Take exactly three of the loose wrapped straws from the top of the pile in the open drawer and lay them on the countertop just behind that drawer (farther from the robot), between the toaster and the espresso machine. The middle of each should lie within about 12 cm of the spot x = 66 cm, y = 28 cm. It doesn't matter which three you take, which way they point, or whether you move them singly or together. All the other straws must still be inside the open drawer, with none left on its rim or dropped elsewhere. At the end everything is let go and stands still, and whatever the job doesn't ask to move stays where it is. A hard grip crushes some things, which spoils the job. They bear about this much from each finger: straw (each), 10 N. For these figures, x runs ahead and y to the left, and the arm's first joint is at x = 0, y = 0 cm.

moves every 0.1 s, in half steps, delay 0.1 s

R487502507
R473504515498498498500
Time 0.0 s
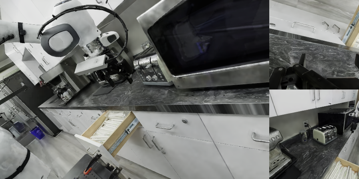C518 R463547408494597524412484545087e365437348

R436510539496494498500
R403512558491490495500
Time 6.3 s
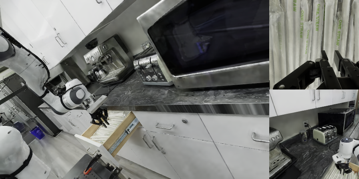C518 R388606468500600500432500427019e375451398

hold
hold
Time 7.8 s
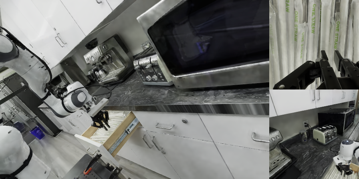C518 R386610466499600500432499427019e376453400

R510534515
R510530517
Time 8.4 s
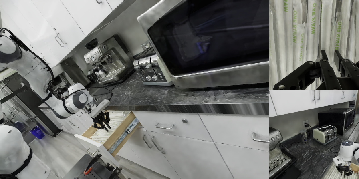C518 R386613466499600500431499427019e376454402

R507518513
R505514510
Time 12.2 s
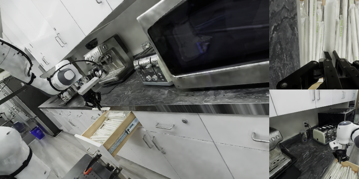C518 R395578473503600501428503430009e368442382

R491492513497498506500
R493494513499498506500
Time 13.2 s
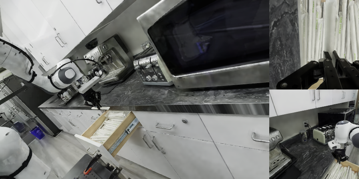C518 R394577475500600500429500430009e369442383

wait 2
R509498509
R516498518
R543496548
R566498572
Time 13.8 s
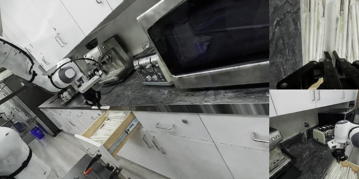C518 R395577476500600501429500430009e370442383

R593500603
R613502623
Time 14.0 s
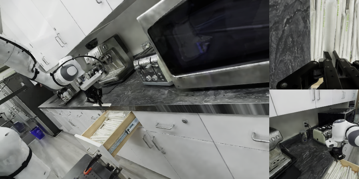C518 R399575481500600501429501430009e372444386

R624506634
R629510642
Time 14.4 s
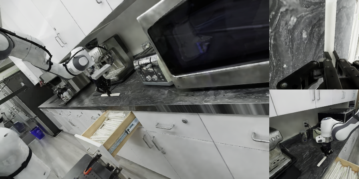C518 R416574501498600502428500430009e381454400

R609524628496498496500
R596534611495498494500
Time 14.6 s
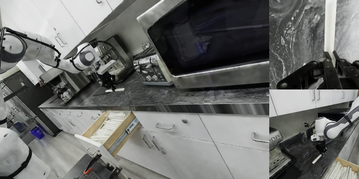C518 R422574508498600502428499430009e385459404

R570550579495498494500
R550558555495498494500
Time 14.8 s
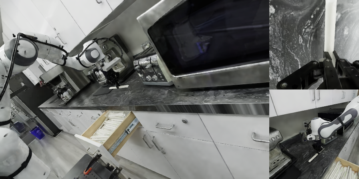C518 R428575515497600501428499430009e388466410

R531552533497498492500
R522540520497498492500
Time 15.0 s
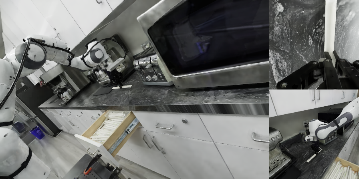C518 R431580519497600501428498430009e390472414

R517520512497498492500
R515506511499498492500
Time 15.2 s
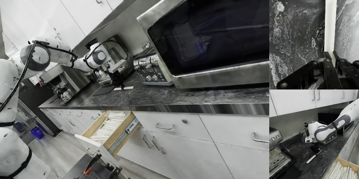C518 R432583519496600501428498430009e391475415

R513500507499498490510
R511500505497498490510
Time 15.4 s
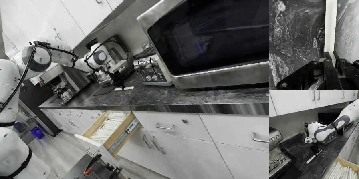C518 R432583520496600501428498430010e392475416

R510502503497498492507
R510502503497498492500
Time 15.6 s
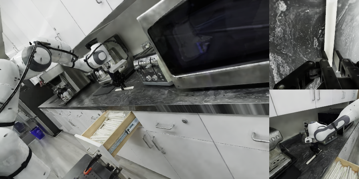C518 R432583520497600501428498430020e391475416

R508502503497498492500
R506502501497500494500
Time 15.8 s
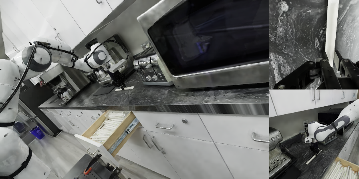C518 R433583520498600501429499430019e391476416

hold
hold
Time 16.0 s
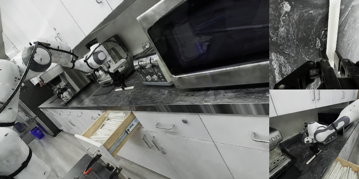C518 R433583521500600500430500429019e391476416

hold
hold
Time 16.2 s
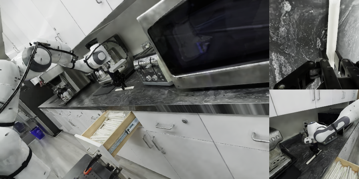C518 R433584521500600500430500429019e390476417

hold
hold
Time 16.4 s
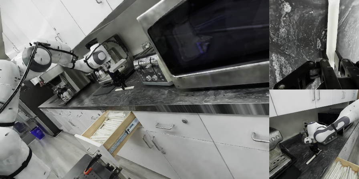C518 R433584521500600500429500429019e390476417

hold
hold
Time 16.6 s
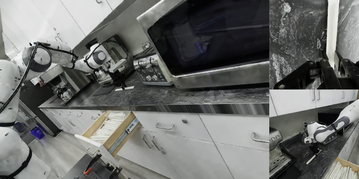C518 R433583521500600499429500430019e390476417

R498486498
R498472498500498500500
R488454483502494500514
R477440468502492500514
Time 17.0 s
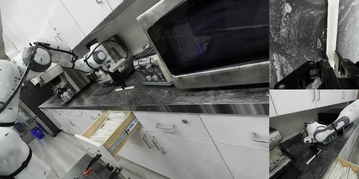C518 R434582521500600500429500430020e390476416

R448448427502488498511
R422460387502484498500
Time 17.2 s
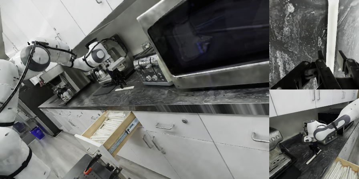C518 R433579521501600500429501429032e390474415

R399474353502482498500
R386482331504482498500
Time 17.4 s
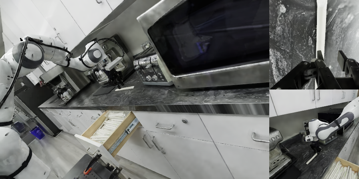C518 R429577515501600500431500428033e387468411

R381486315506480497500
R380486307506480497500
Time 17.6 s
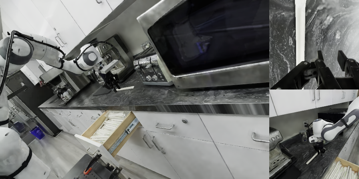C518 R422577506501600499433500425033e384460405

R380486303508480495500
R382484303508482495500
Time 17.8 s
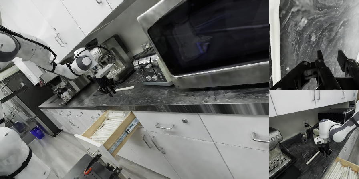C518 R414577495502600499437500423033e379452398

R382488307510482497500
R384494309510482497500
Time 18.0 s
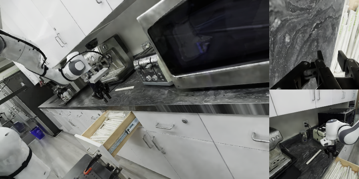C518 R406577484503600499440501420033e374446390

R388522322510484497500
R393550332510486497500
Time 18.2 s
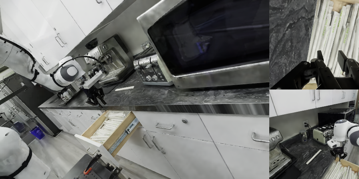C518 R397577469503600500444502417033e368441380

R408588361510490497500
R424618385508494497500
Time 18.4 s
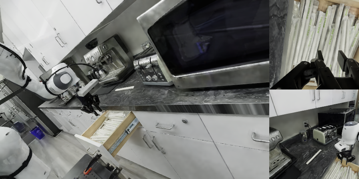C518 R391581461504600501446502416033e365440376

R450624421508498499500
R467622451
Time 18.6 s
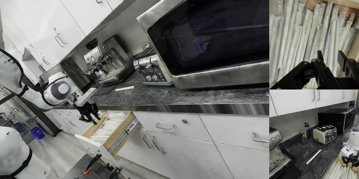C518 R386589454505600502447504415033e365440376

R479598476
R489576489
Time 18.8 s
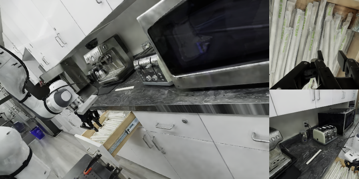C518 R384598450505600502448505415033e367441381

R493546495
R494522501
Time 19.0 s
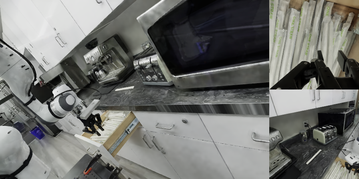C518 R383604448504600502447504415033e370444387

R494506505
R494500503
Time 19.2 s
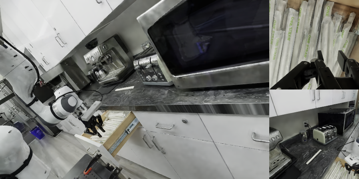C518 R383605449504600502447504415033e371445389

R494498501
R496500498
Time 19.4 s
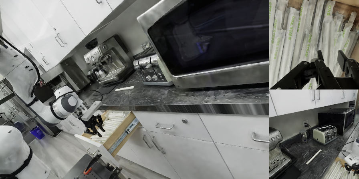C518 R383605449504600502447504415033e371445389

R495500494
R495500492
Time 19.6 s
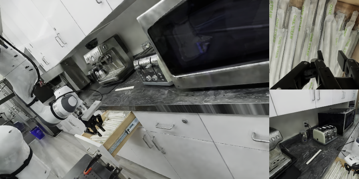C518 R383605450504600504447505415033e371445389

R495500490
R497500492
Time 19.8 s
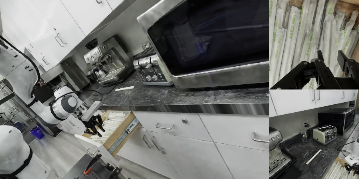C518 R383605450504600504447506415033e371445389

R500498496
hold
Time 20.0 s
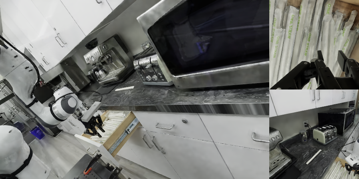C518 R382606449504600504447506415033e371445389

hold
R500496500
R500510500
R500522500498500500500
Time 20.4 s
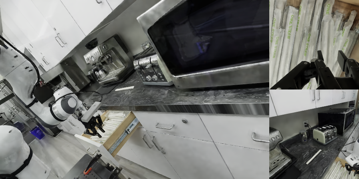C518 R382606449504600504447506415033e371445389

R500528500
R500534502
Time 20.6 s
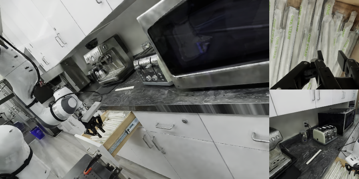C518 R383606449504600504447506415033e371445389

R500536504
R501536508
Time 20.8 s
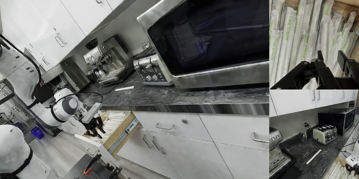C518 R382608448504600504447506415033e371446391

R501532510
R503532512
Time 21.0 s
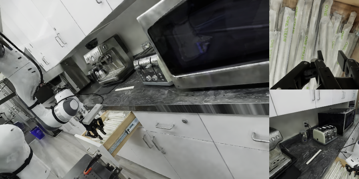C518 R382609447504600504447505415033e371447393

R503530514
R503528514
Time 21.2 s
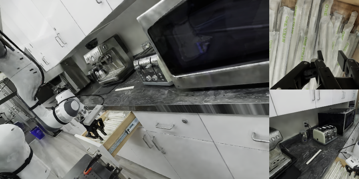C518 R382611447504600504447505415033e372448394

R503522514
R503518512
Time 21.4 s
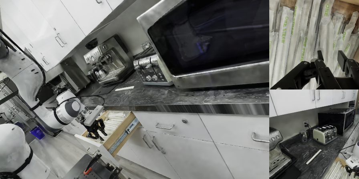C518 R382612448504600504447505415033e372449395

R503514512
R503512512
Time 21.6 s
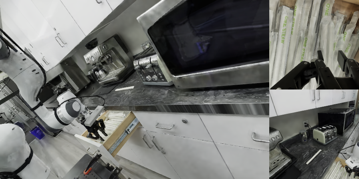C518 R382613448504600504447505415033e372449396

R503512510
R503510510
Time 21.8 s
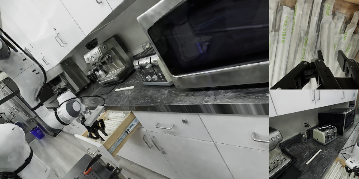C518 R382613448504600504447505415033e372449396

R503508506
R500506504
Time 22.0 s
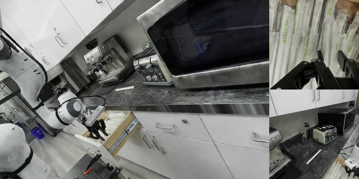C518 R383614449504600504447505415033e372450398

hold
hold
